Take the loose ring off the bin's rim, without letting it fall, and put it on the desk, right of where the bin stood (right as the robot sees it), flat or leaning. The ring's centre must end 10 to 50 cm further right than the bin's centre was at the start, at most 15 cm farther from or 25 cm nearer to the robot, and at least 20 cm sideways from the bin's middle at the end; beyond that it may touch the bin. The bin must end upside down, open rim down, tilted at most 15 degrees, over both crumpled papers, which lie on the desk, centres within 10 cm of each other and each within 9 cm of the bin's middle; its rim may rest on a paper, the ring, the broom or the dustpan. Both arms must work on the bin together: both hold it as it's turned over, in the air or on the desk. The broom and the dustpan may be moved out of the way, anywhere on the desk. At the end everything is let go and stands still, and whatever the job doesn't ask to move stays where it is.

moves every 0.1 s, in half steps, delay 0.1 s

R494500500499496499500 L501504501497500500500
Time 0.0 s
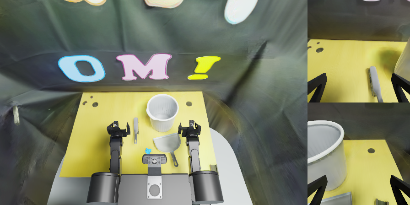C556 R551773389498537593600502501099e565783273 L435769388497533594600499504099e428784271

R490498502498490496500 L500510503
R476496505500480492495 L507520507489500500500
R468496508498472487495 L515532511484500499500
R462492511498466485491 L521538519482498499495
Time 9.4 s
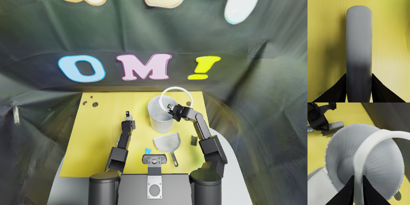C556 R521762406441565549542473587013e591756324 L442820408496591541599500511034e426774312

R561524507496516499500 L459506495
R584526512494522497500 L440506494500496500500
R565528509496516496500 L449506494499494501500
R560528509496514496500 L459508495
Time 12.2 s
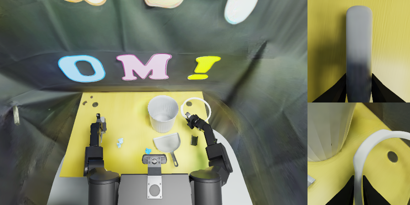C556 R557808417459562567567471568013e596759313 L387824405493591540599500516034e398763310

R498588479489502498500 L473508502
R499578486490500496500 L479510502
R504576496 L488514508
R504588490491502498500 L489516506
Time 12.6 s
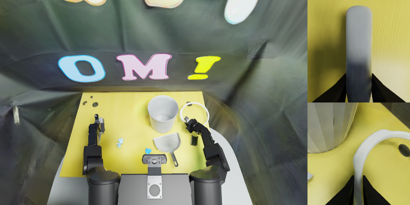C556 R557821416459563566567472569013e593761316 L383827405493591540599500516034e397761311

R499586483491502498500 L490514502
R502576486493500496500 L493514502
R504556490493500496500 L496510504
R504536493493502496500 L497504506
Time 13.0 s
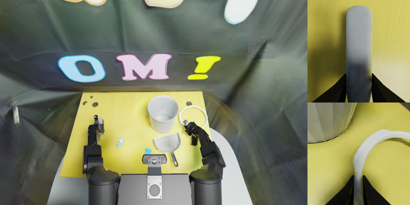C556 R556833415459564565568473569013e588761320 L382830405493591540599499517034e397760313

R502524491494500497520 L500502506500498500530
R500520489494500497520 L500502503500498500530
R500516492496500496513 L503502503500498500521
R495516490 L504502504
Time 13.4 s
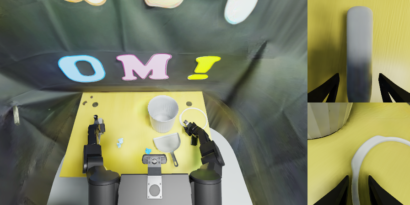C556 R557835415460565565568474568031e587760322 L381830406493591540598500518062e397760313

R494514492 L506502503
R495516490 L503500503
R495514490
R501504490 L501492501
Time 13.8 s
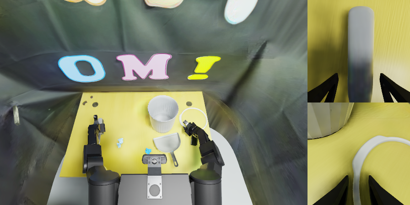C556 R557835415460565564568474569031e587760322 L381830406493591540598500518063e397760313

R504494490 L503482500
R508468488 L504458498
R505450483 L504436496
R523444478 L501432490
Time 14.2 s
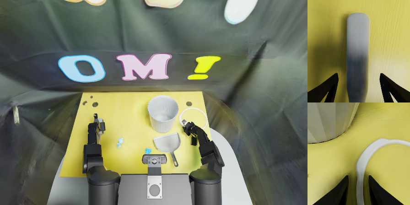C556 R554833414460567563567475570031e588761320 L382825406493592539598500518063e397760313

R529440480 L492434485
R517450488 L490448488
R508462491506498503500 L494462492
R507484490 L497488489
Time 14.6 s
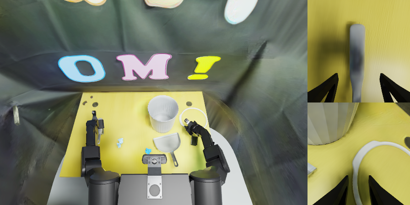C556 R557824412460566564567474569031e593762313 L382813406492591540598500518063e395761309

R512496490 L495502487
R515502489 L494506486
R515502489 L494506486
R514502491 L494506486
R514502491 L494506486
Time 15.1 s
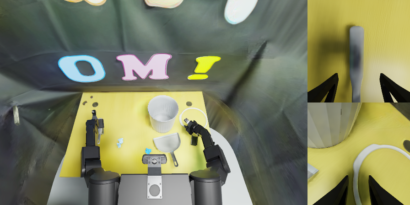C556 R557822412459565564567474569031e594762313 L383812406493591541598500518063e395761308

R512500492 L494504489
R506498497 L496500496
hold
hold
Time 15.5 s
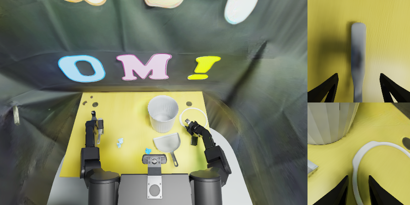C556 R559823411460565564567474569031e595762312 L382812404492591540598500518063e394762307

hold
L514496494501504499500
L525494488501506499500
L546490477503512500500
L565488473503516500500
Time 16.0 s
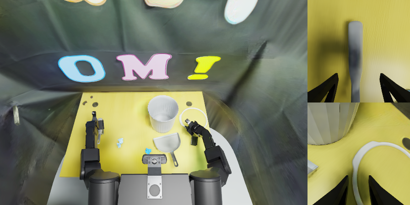C556 R558823411460565564567474569031e595762312 L385811402494591541599500516063e394763304

L568486476504514498500
L574484479506516497505
L585486478506518497505
L587488474506518497500
